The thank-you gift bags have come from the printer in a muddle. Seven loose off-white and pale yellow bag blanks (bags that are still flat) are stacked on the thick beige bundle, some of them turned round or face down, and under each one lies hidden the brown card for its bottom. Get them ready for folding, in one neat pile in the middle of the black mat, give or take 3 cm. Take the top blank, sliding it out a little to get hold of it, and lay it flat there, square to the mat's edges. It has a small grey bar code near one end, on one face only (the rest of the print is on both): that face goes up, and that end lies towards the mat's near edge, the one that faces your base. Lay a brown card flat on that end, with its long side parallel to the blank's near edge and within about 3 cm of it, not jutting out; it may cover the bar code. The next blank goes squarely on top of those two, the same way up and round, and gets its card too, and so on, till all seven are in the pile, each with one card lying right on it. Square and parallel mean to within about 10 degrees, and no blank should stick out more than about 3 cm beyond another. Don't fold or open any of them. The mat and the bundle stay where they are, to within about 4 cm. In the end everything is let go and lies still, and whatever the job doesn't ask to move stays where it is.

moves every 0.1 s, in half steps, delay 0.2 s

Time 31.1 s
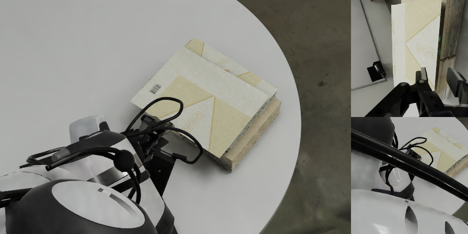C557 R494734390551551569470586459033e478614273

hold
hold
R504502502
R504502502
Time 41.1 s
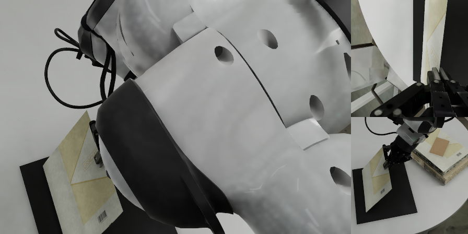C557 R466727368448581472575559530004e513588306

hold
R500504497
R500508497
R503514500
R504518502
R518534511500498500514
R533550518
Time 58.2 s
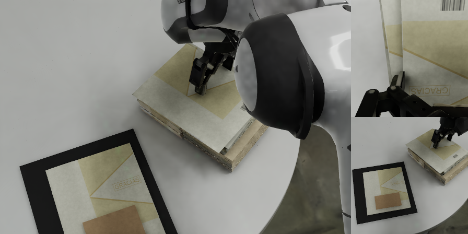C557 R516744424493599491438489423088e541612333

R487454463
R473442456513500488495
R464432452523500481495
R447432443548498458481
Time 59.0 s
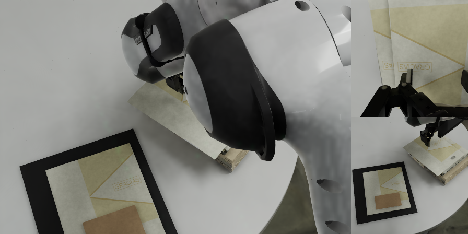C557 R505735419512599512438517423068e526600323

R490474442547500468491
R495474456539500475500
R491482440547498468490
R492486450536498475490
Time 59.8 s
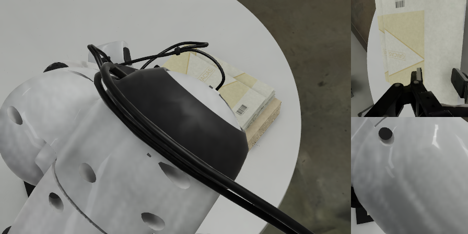C557 R494731401543576548451564441045e488604288

R568524415541492468500
R557508458528492480500
R541490492517494489500
R526478511510498499500
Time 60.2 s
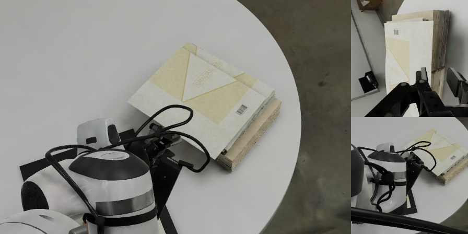C557 R499737383554555563466583456033e475621262

R516476515
R511478509
R508484503
R510490496
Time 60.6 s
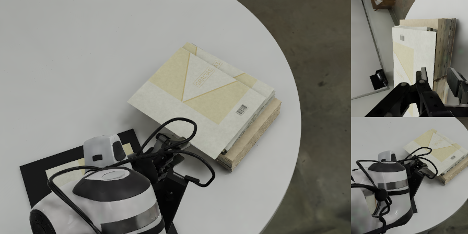C557 R502737383556549567470587461033e473628256

R509494492
R505498490
R500498492
R496496493
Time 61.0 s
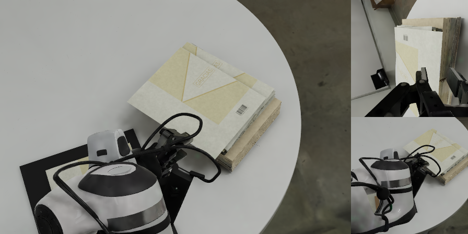C557 R503736384555550567469587462033e473628256

R497498494
R499498496
hold
hold
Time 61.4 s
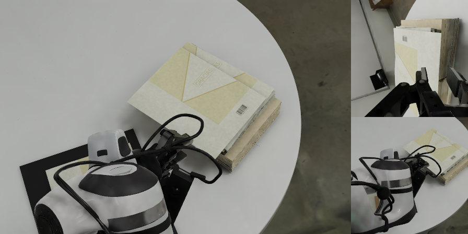C557 R503735384555551567468586461033e473626256

hold
hold
R507508507500494497500
R514516515500490497500
R520524525501492499500
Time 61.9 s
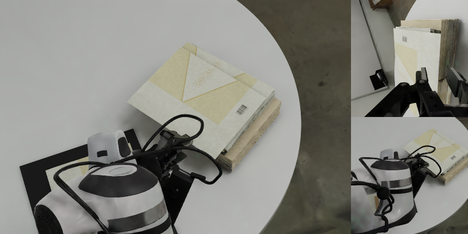C557 R503735383554551567468586461033e473626256

R525528536501494499500
R528530545
R525530551
R518528549
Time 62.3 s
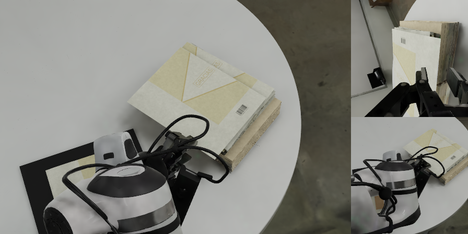C557 R506737384553551568470586459033e473628257

R511528547
R505526541
R503524535
R499520528
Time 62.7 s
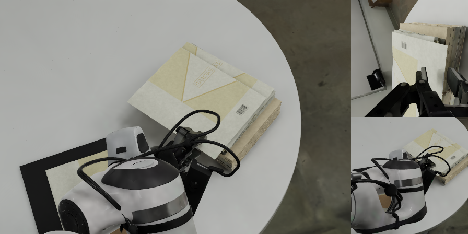C557 R510740388553551567470586459033e473632260

R498518524
R495516521
R496514520
R495512518503498500466
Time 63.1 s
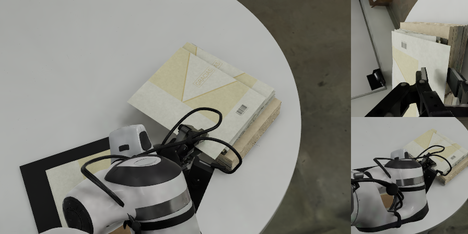C557 R510741389553551568470586459033e473634262

R494508517504498499467
R495492515509498498470
R497476514513498493481
R502452517517498489490
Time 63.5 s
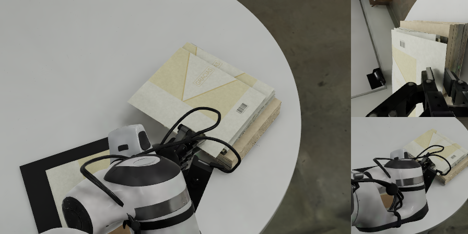C557 R510741390553550568470586459015e473634262

R505434517520498487491
R508418514520498487492
R511406515516498488494
R493394487515500489500e505462441
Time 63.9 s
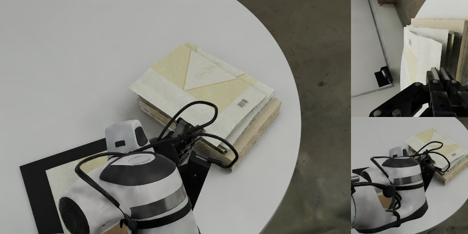C557 R510735392554545571474589464005e473635259

R475382458513500491500
R476412454510502493500
R483444455504502496500
R500476470
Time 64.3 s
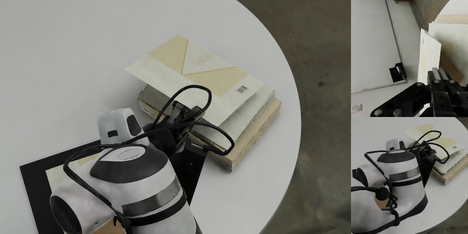C557 R508720393555536575479593471003e473633252

R511490485
R513492496
R509494498
R504494499
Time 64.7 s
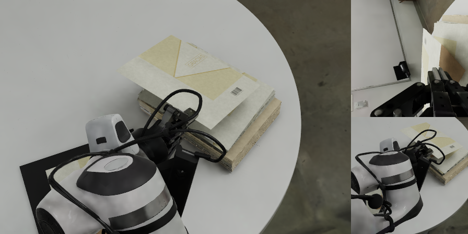C557 R506716388555534576481594472003e474629246

R500496497
hold
hold
hold
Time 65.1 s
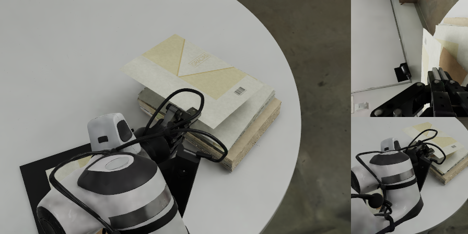C557 R507715388556534575481594472003e474628246

hold
hold
hold
hold
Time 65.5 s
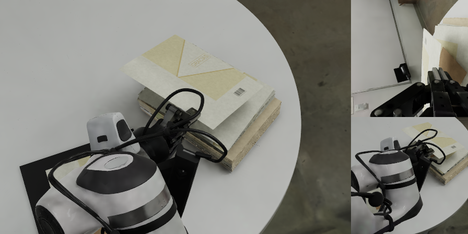C557 R507715388556534575480594472003e474627246

hold
R470514479506506497497
R441526457513510496497
R391544421517518495497
R351558392523522495497
R338556380518526499497
R340552383513530505497
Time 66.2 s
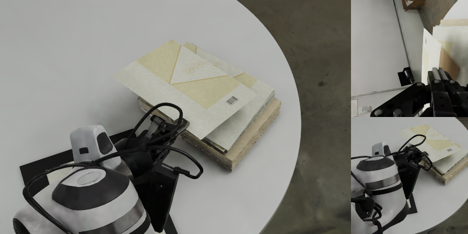C557 R500717382562529573482596478003e474628244

R500500500500500500497
R500500500500500500497
R494502500
R497502500
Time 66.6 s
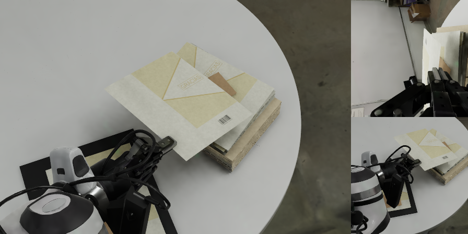C557 R497719376568524569483597483003e475629241

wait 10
R495500521
R494498541
R492494562
R493492578
R495494565
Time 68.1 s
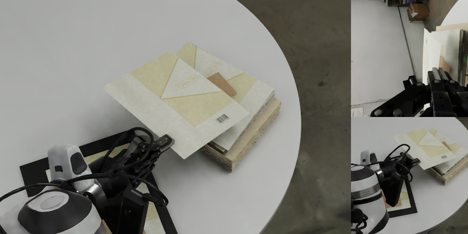C557 R496718377568525569483597482003e474628243

R495500545
R493504525
R491504514501494499497
R493504510
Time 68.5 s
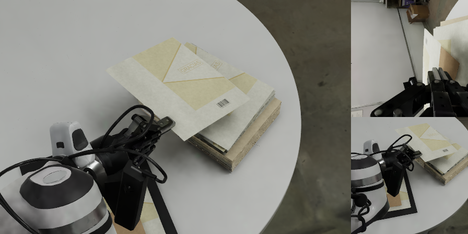C557 R497717385569525567482597482003e473629249

R497502506
hold
hold
R500494500
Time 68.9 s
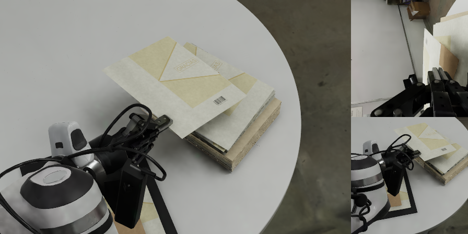C557 R496718386568525569483597482003e473631249

R499494499
R500496497
hold
R503500497
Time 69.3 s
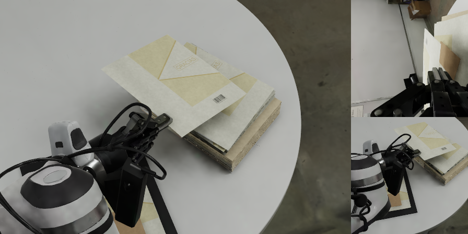C557 R495718387568524569483597482003e473631249

R504500496
R504500496
R486506491503508500497
R469510485507514502497
R440520474510522502497
R415534464511528503497
R411544454510522505497
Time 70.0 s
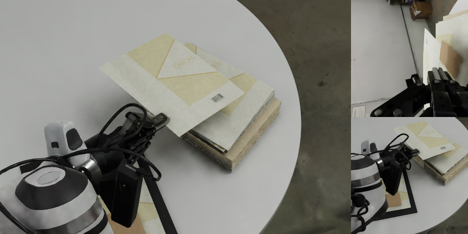C557 R493717386569523568484597484003e473632249

R416546450505516506497
R433544434503510506497e500514500
R434546403500506506497
R428550378498504507497
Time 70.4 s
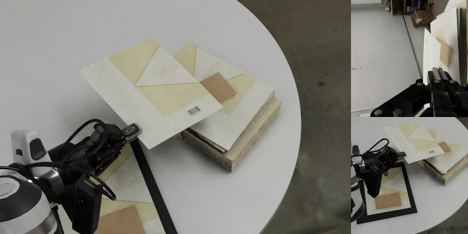C557 R482718382574521564481598490003e473634250

R407554352495504507497
R378564327490514510497
R349572302483522511497
R320584279477534516497
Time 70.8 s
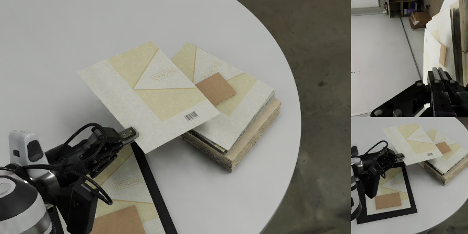C557 R481720381575523563478597491003e473633251

R293598256469546520497
R278612245467554523497e498542559
R263626232464562525497e497556579
R261640233462560527497e498568586
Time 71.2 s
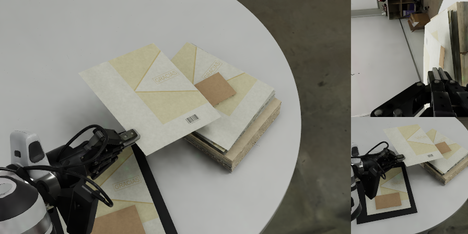C557 R482720380575523562477597491003e473633252

R260656234462560527497e499578593
R260666234462560527497e500586598
R257676234462560527497e500592603
R256676236462560527497e500592603
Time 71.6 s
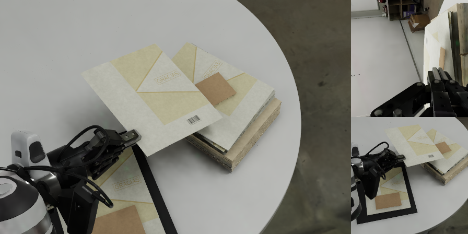C557 R482720380576523561477597491003e473633252

R256676236462558527497e500592603
R253676238462558527497e502594602
R250674241462556527497e500594600
R248674242462554527497e500594600
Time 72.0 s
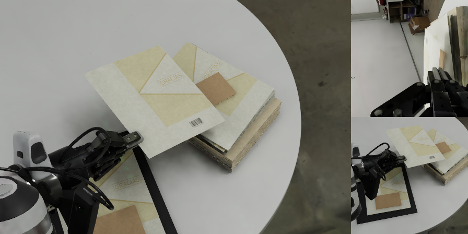C557 R483721379577523560477597492003e473633252

R245672245462554527497e500594600
R500500500500500500497
R500500500500500500497
R498502504
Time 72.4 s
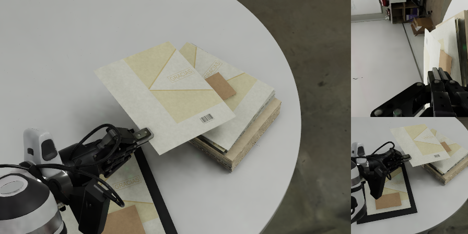C557 R488719380577521560478597493003e473632251

R510502505
R508504503
R507506502
R506506500
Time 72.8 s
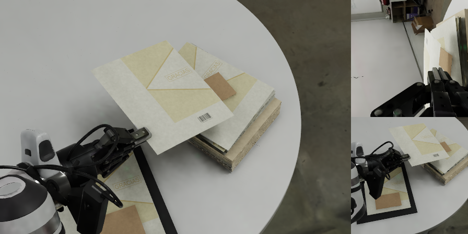C557 R487718380577521560478597493003e473632250

R504506502
R503506500
R503506500
R500504500
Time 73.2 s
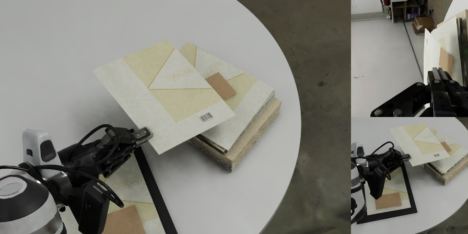C557 R488718380577521560479598494003e473633250

hold
hold
hold
hold
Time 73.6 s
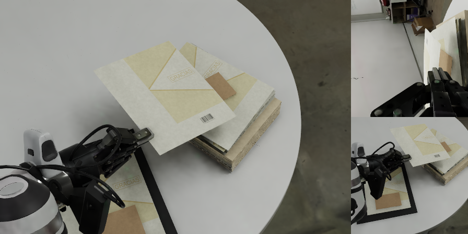C557 R488719380577521560478597493003e473633250

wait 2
R480500475505492490497
R461500449511486479497
R435502418515484472497
R414506392518482467497
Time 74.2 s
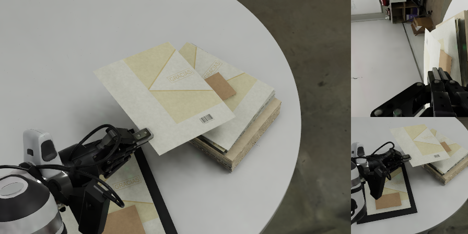C557 R487719379577521560479597493003e473633250

R500500500500500500497
R500500500500500500497
R497500497
R486502485
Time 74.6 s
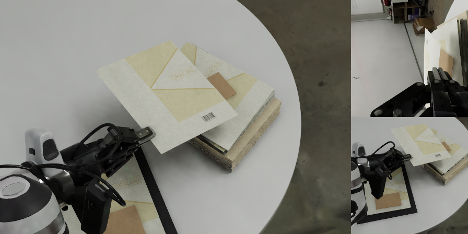C557 R489718381578520560480598493003e473634250

R489500485
R495500488
R498500491
R499500490
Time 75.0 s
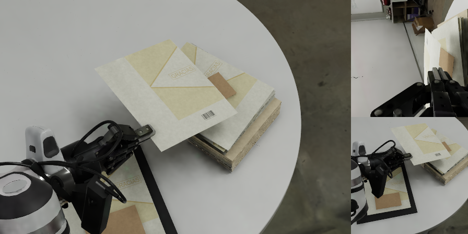C557 R488718381577521560479598493003e473634250

R499500490
R499500490
R499500493
R500496494
R503496497
R503496500
